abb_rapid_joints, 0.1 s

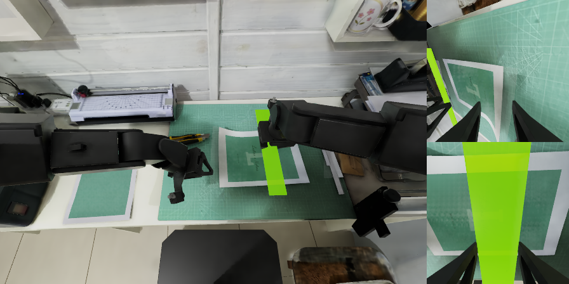R joints -49 31 85 -97 -79 -63 61, 498 -149 89, 2 1 -100, 3 -100 -1, 49. L joints 51 -39 -98 102 -57 -26 20, 409 54 87, -4 -62 -78, 6 78 -62, 39. Torso joints 19. Base. Camera 217 26 614, 49 0 -87, 0 -100 -1
T_ROB_R: MoveAbsJ [-49.2,31.4,84.6,-96.8,-78.8,-62.9,61.1], vmax, fine, tool0;
T_ROB_R: g_MoveTo 49.2;
T_ROB_L: MoveAbsJ [50.8,-38.7,-98.0,102.4,-57.4,-26.0,20.4], vmax, fine, tool0;
T_ROB_L: g_MoveTo 39.1;
Set_torso [19.0];
Set_base [0.0,0.0,0.0];

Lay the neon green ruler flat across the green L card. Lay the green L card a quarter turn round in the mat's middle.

T_ROB_R: MoveAbsJ [-45.7,29.6,84.0,-91.1,-78.8,-59.2,57.6], vmax, fine, tool0;
T_ROB_R: g_MoveTo 43.0;
T_ROB_L: MoveAbsJ [50.8,-42.4,-97.2,110.0,-55.8,-29.8,17.4], vmax, fine, tool0;
T_ROB_L: g_MoveTo 39.5;
Set_base [0.0,0.0,0.1];
